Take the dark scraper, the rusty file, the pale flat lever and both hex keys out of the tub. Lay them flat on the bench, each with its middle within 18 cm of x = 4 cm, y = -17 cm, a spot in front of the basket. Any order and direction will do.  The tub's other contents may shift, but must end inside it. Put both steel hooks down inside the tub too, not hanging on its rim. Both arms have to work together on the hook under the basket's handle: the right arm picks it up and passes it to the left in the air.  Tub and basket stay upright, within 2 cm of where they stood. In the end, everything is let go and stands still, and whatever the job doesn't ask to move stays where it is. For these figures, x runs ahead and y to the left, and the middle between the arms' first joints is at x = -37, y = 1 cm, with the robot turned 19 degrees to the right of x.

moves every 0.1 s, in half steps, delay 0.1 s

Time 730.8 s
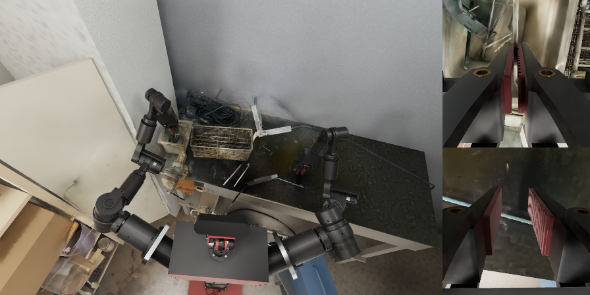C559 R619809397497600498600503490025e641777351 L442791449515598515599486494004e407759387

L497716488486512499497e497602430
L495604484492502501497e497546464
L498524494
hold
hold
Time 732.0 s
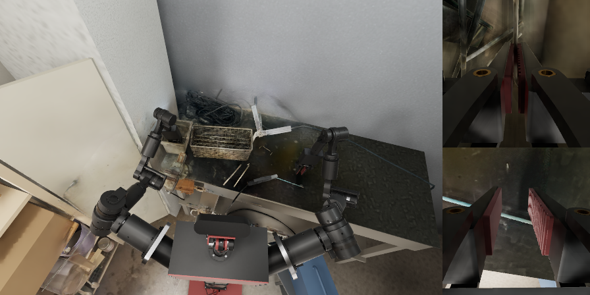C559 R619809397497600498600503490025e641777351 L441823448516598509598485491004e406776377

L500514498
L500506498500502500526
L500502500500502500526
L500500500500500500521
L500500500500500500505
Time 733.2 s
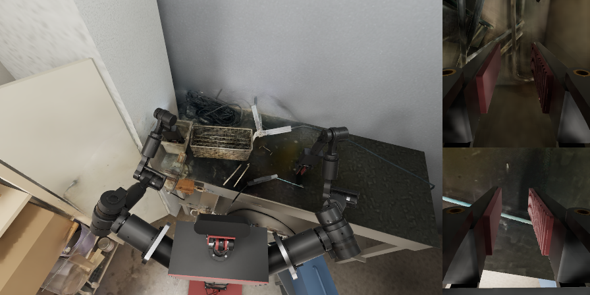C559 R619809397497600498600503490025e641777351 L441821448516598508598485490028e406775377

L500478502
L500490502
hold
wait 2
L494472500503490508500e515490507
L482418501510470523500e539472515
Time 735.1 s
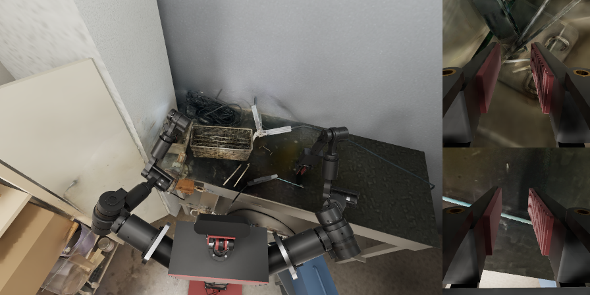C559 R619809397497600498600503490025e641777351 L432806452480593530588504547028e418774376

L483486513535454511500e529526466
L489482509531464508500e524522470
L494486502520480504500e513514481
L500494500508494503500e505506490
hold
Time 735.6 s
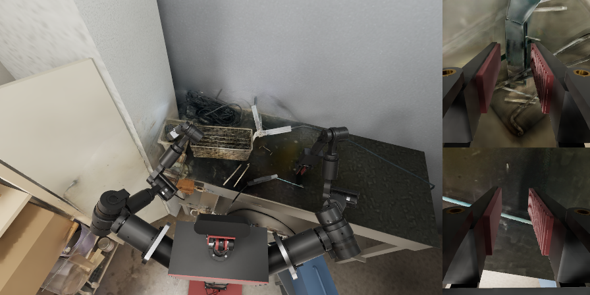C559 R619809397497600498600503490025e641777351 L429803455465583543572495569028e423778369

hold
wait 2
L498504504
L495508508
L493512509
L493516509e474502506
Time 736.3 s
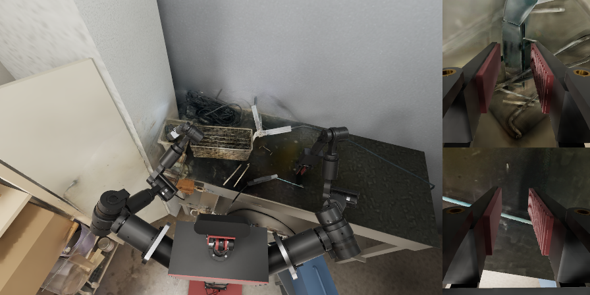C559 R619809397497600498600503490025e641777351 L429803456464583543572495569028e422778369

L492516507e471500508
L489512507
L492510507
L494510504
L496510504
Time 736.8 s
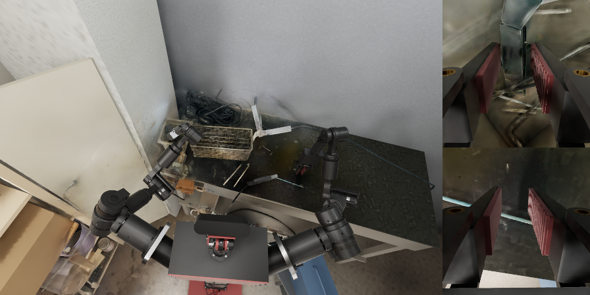C559 R619809397497600498600503490025e641777351 L428807458465583543572495569028e418779370

L496508504e481498508
L496504502500500500478e481498508
L494500500500500500478
L498500500500500500487
L500500500500500500488
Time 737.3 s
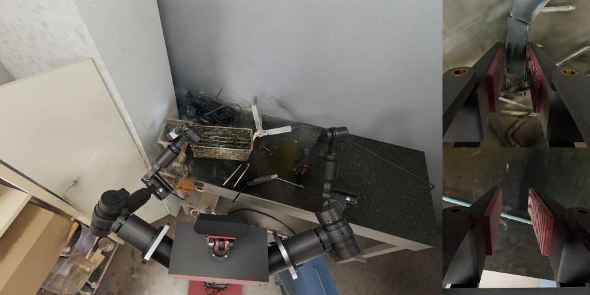C559 R619809397497600498600503490025e641777351 L427808458465583543572495569019e416779371

L500500500500500500488
hold
L500486498505498508490
L498474498507498517490
L500482498505500514490
L500482500505500512490
L498476498507500515490e497490508
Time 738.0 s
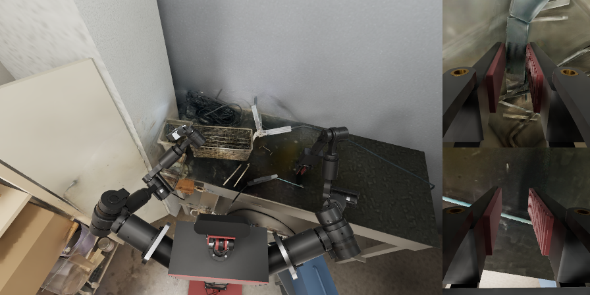C559 R619809397497600498600503490025e641777351 L427804458457578546572499570019e418778371

L500482498507500511490e493490511
L500480500505500514490
L498474500507500517490
L500480500505500512490
L500482498505498512490
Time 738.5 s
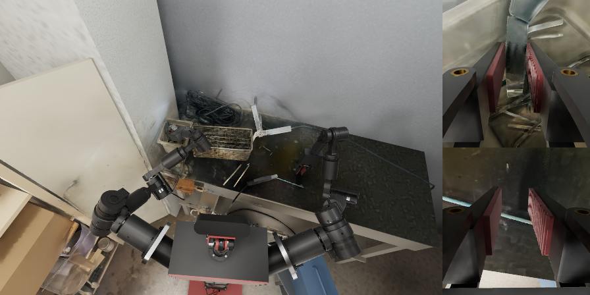C559 R619809397497600498600503490025e641777351 L426799457447569550572504570019e418776373

L500474498507498517490
L502482500505500512490
L502494500e493492509
Le491494509
hold
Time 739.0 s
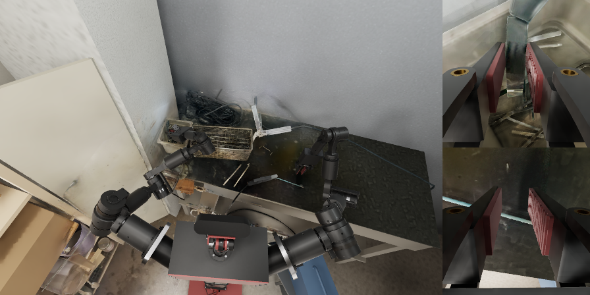C559 R619809397497600498600503490025e641777351 L426796457442563551570508571019e419775373

hold
hold
hold
hold
L514474499502500498490e509488507
L548412492503502490490e534454525
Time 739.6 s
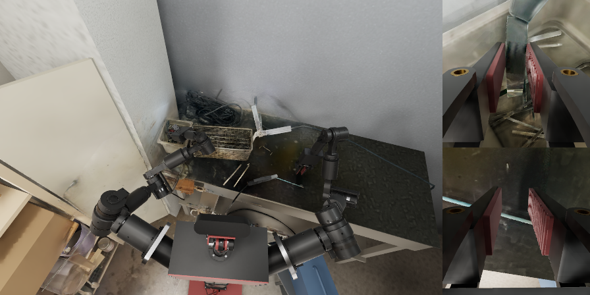C559 R619809397497600498600503490025e641777351 L427794457442563551570507571019e421770375

L579344480505506482490e560416543
L592308465506510477490e570392545
L579320458506512479490e563392535
L549376466505508488490e542422521
L521446486504504496490e519464509
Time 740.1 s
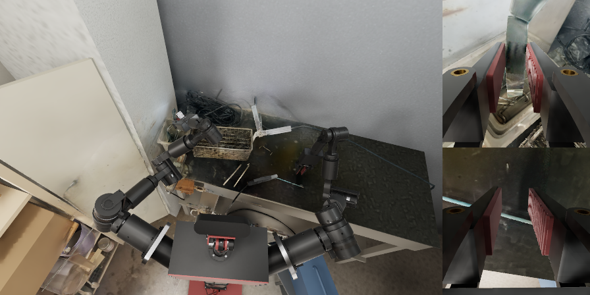C559 R619809397497600498600503490025e641777351 L445754449456568558575493566019e432753383

L506488498
hold
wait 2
L510510495497502492490e500502500
L541534483490506475490e502508496
L580558466482510455490e505518492
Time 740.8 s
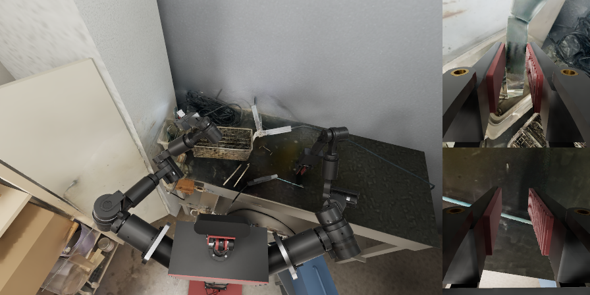C559 R619809397497600498600503490025e641777351 L449756447463573557576488564019e434752383

L610568441475514438490e505528486
L628560416468516428490e505534482
L628538398466514426490e506536479
L614514391464512431490e506536479
L592494396467512438490e506532479
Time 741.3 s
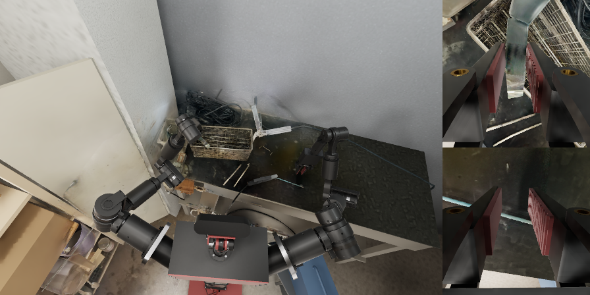C559 R619809397497600498600503490025e641777351 L480768425522591534565460565019e436758379

L564484419474508454490e505526484
L536486449486506473490e503516490
L514492479495504488490e502506496
L502498496
hold
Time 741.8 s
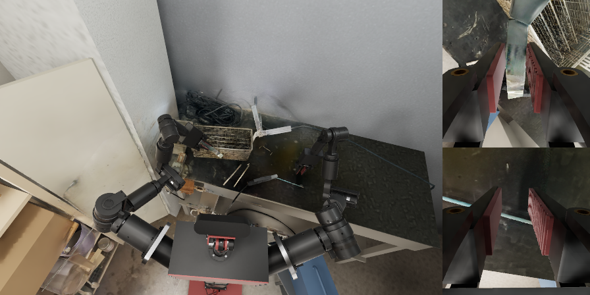C559 R619809397497600498600503490025e641777351 L489766413544587521558454567019e436763376

hold
hold
L502532500490498501490e497514492
L500612494468492503490e486554469
L492704477444486504490e471592440
L480756451430482507490e464606419
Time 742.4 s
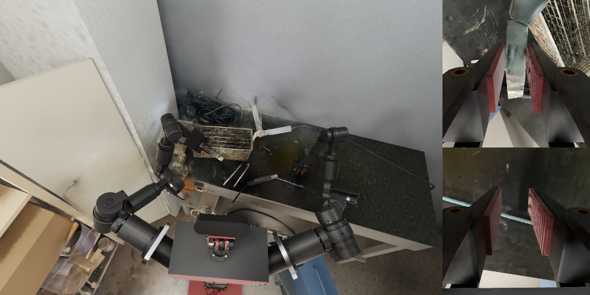C559 R619809397497600498600503490025e641777351 L489787411543590505555470578019e434771371

L470744430435482509490e466592418
L473670436456488505490e475562438
L487572467482494501490e488526471
L497516492
hold
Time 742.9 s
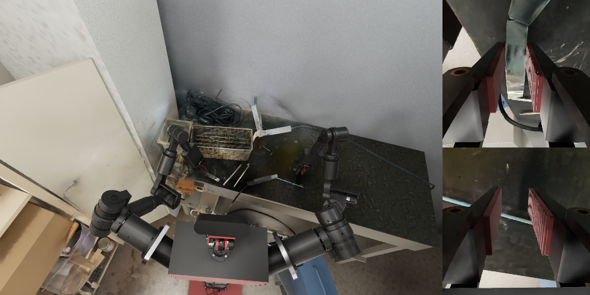C559 R619809397497600498600503490025e641777351 L484822401540589479547499588019e428786358

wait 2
L500508500
L500516500
L500518502498500502490e469504508
L500510500e463502515
L494508502
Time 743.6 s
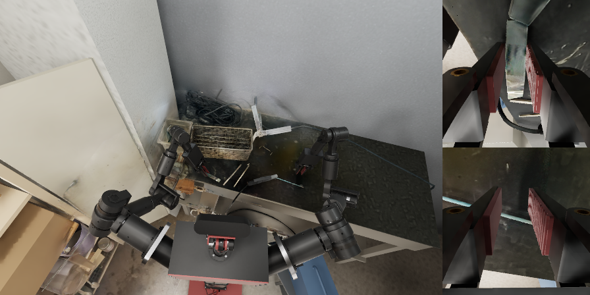C559 R619809397497600498600503490025e641777351 L485825401540589479548500588019e425787358

L496510502
L498506500500500500514
L500502500500500500513e482502505
L500500500500500500511e483500507
hold
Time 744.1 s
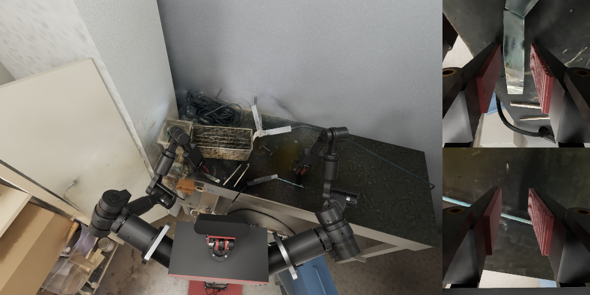C559 R619809397497600498600503490025e641777351 L485826401540589479548500588030e422787360

hold
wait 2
L500488500
L500476500
L500472502
L500472502e476488524
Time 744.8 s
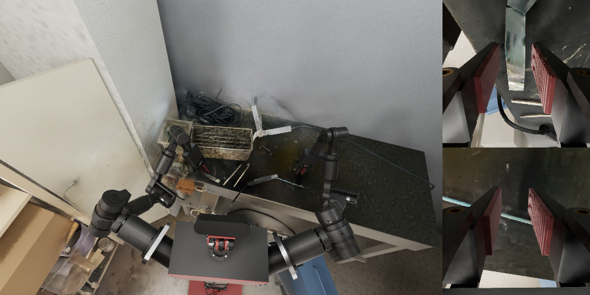C559 R619809397497600498600503490025e641777351 L485823401539589478548500588030e421786361

L500480500e468490523
L496492504
hold
hold
hold
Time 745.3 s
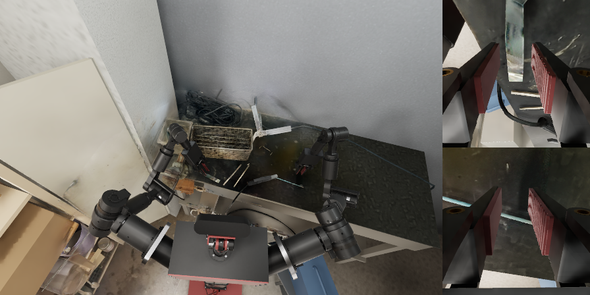C559 R619809397497600498600503490025e640778351 L485820401540589479548500588030e418785364

hold
R496504504502502500500e496502498
R487518517504512496500e486506501
R475534536505524490500e468510504
R462544551509532483500e453512510
R451550564514536479500e441512511
R446546574522534476500e435512511
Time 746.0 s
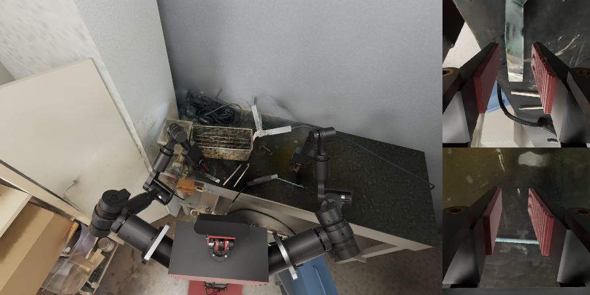C559 R612818408510599505594493465025e632780352 L484820401540589479548500588030e418785364

R440536579528532474500e431510509
R432520584536528475500e429506510
R428500586542522479500e432504505
R424484580545516482500e438502505
R429474568541508487500e448498504
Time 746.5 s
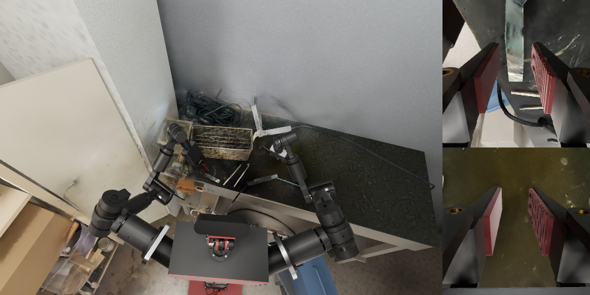C559 R596822430534588532578492438025e616782354 L485820401540589479548500588030e418785364

R442472551533502491500e462498501
R462480529520500496500e476498502
R485492511506500498500e490498503
R496498502
hold
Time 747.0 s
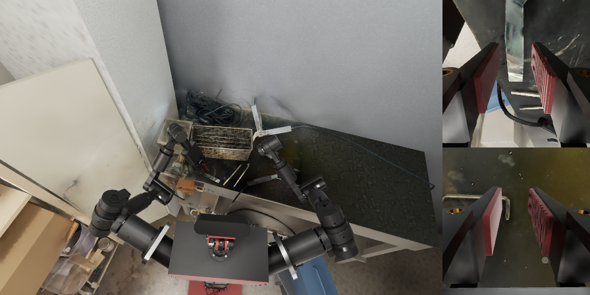C559 R588818437538581545577499436025e610781354 L485820401540589479548500588030e418785364

hold
hold
R498510506502498502500
R497520512502496502500
R499524512500494500500
R500526506
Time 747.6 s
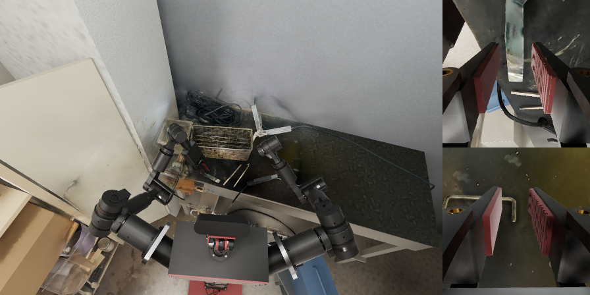C559 R587821440536580547579501438025e610782353 L485820401540589479548500588030e418785364

R502526500
R500518498
R500512500
R500514500
R500516500
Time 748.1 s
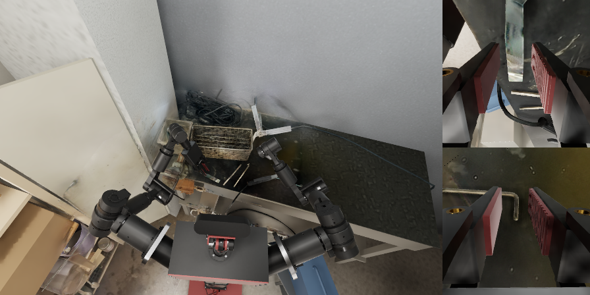C559 R587825440536580547579500439025e611784352 L485820401540589479548500588030e418785364

R500512500
R502506500500502500481
R502502500500500500481
R500500500500500500490
hold
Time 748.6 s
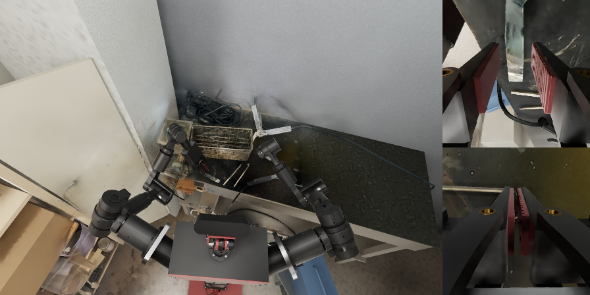C559 R587827440536580547579500439004e611784351 L485820401540589479548500588030e418785364

hold
hold
R500498500500500500496
R500496500
R500486500
R500476498
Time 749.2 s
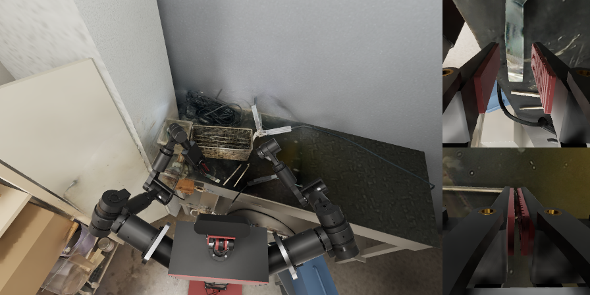C559 R587826439537581547579500438004e611784352 L485820401540589479548500588030e418785364

R500478500
R500478502e505486516
R500472500e505484518
R500476502
R500488502
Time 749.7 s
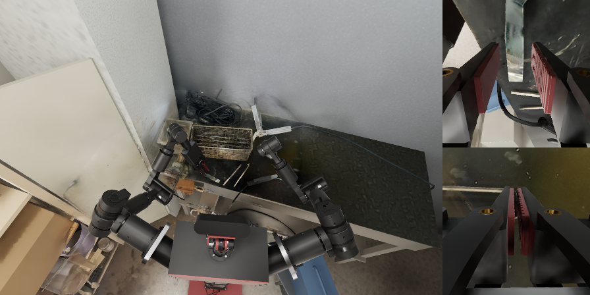C559 R587820439536581547579500438004e612781354 L485820401540589479548500588030e418785364

hold
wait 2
R498500498498498500497e500498502
R496498494494492498497e504494506
R489496489488482499497e511490509
R485494483482474499497e517486513
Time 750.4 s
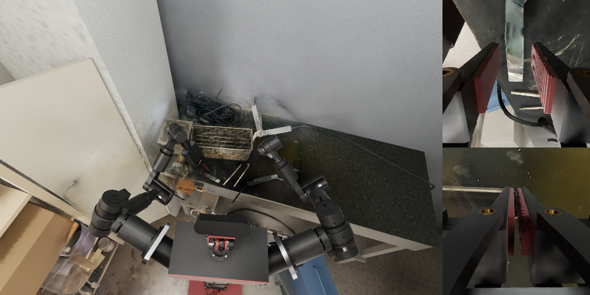C559 R586820438534583545583496445004e613780356 L485820401540589479548500588030e418785364

R484490475478466498497e522480518
R480482470474458498497e524476520
R477476464472452498497e526472522
R477470460474448500497e530470524
R478464454474442500497e532468522
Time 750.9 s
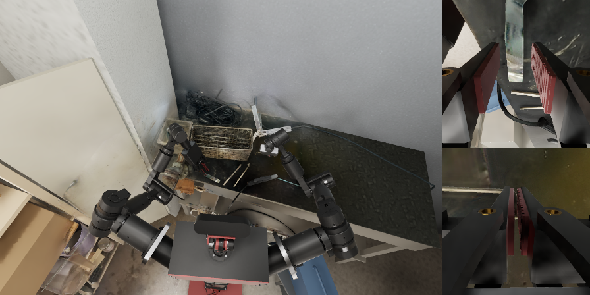C559 R580815429518592534598486486004e619774361 L485820401540589479548500588030e418785364

R482456447476436498497e532464522
R488452445478436498497e532462522
R492450444480434498497e532462520
R496450444484436497497e531464518
R500450444486438497497e529464516
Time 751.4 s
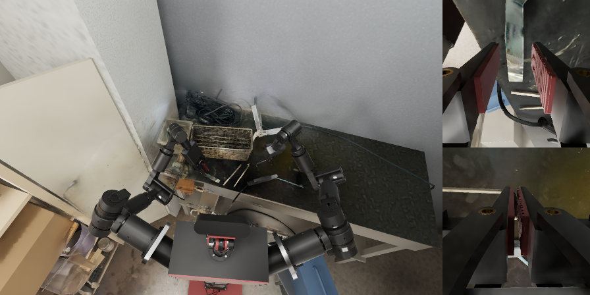C559 R576803414503598521586487549004e627765366 L485820401540589479548500588030e418785364

R504454448488442499497e525468512
R508458453490450499497e523472510
R509466463494460498497e517476509
R508476473496470498497e512482505
R505486484498484498497e506490504
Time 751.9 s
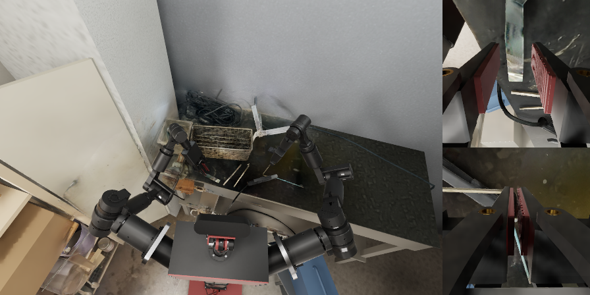C559 R578794403497599513557491581004e632759368 L485820401540589479548500588030e418785364

R502494494e502496502
hold
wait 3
L508498499504504500500e502498500
L530490504512514495500e510492505
L561480509519526492500e519484511
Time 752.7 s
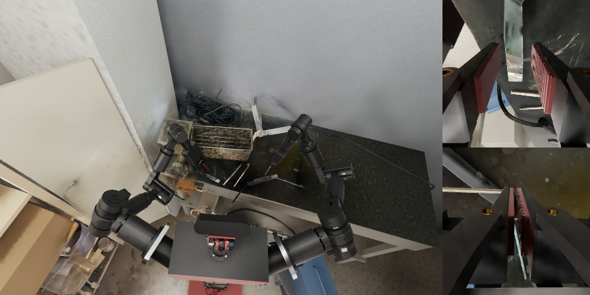C559 R578793402497599512556491583004e632757369 L487819402540590480552496586030e419783365

L587468511529538490500e529474518
L609458508537548487500e536468519
L629450502543556487500e542462521
L638446495549562486500e546456520
L642444489553564486500e548452518
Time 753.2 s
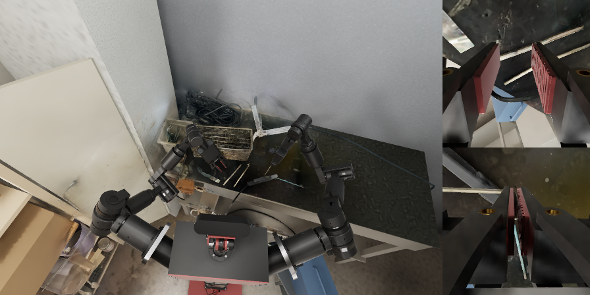C559 R578793402497599512556491583004e632757369 L516808403544589493581463545030e428775369

L643442479553566488500e549450516
L636444471554564492500e551446514
L628448466552562492500e549448510
L614454465550556494500e543452507
L596460466544548495500e537456505
